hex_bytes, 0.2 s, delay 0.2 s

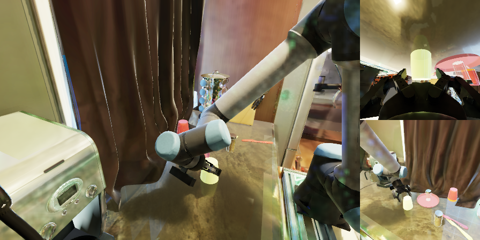R 113 437 567, 51 67 54, -73 0 68, 85. Camera 504, 0 39 92, 100 -1 0

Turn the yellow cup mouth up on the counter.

8037FE8388008008000C2
